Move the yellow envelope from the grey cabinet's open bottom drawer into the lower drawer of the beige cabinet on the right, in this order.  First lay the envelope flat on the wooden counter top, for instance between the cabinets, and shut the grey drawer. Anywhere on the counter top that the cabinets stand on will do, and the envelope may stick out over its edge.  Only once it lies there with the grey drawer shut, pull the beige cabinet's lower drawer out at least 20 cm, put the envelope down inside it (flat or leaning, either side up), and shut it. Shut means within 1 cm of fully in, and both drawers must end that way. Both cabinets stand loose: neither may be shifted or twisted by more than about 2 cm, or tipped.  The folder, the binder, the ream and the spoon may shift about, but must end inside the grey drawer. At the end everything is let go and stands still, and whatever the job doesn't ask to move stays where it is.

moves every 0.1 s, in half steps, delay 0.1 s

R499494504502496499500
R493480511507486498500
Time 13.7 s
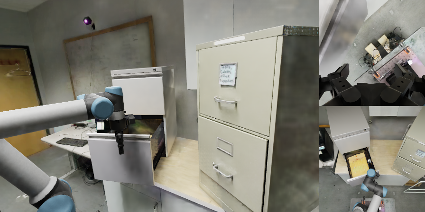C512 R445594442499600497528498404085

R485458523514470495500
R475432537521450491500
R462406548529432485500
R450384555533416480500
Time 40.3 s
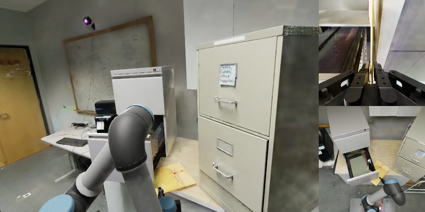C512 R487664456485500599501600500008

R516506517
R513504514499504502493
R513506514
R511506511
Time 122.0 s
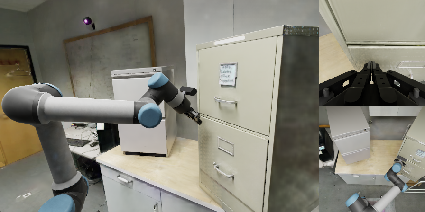C512 R542564443562573529543500410002

hold
hold
hold
hold
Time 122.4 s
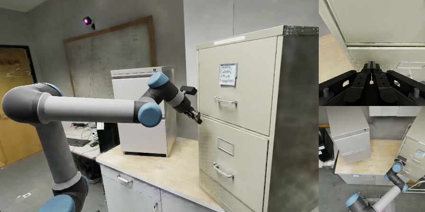C512 R542564442562573529543500410002

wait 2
R490496497500500500540
R481490493500500500540
R472484488500500500540
R465480484500500500540
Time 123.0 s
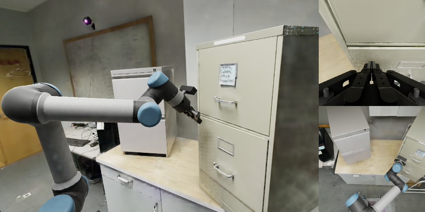C512 R541563442562573529543500410005

R461478483500500500540
R462478481500500500540
R460476481500500500540
R460476481500500500540
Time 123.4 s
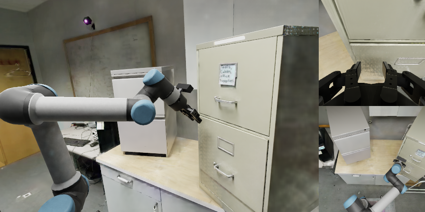C512 R537560440562573529543500410044

R459476483500500500540
R459478483500500500529
R459478483500500500514
R459478483499500502505
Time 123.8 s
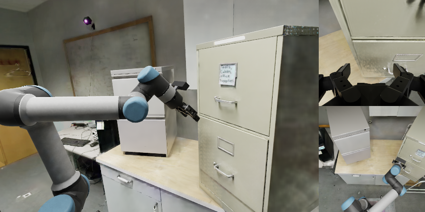C512 R533557438562572529543500410082

R460478481
R460478481
R469484485
R478490490
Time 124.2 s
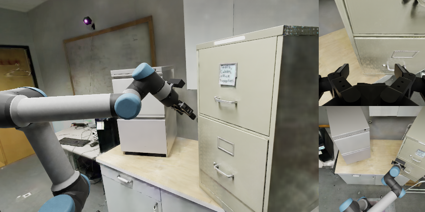C512 R528554436562573529543500410085

R485496494
R490500497
R494502498
hold
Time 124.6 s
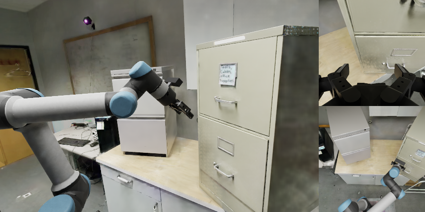C512 R526553435562573529543500410085

hold
hold
hold
hold
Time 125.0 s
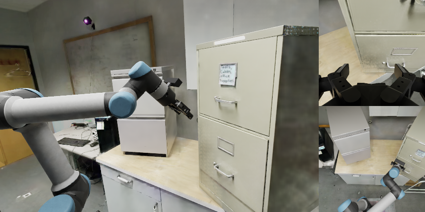C512 R525553435562573529543500410085

hold
hold
hold
hold
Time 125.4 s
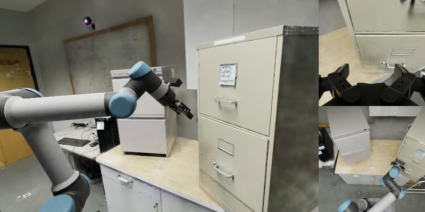C512 R525553435562573529543500410085

hold
hold
hold
hold
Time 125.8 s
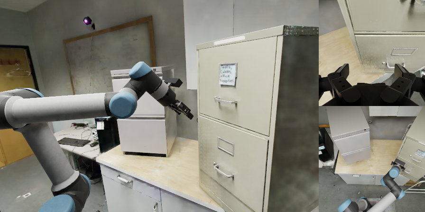C512 R526553435562573529543500410085

done
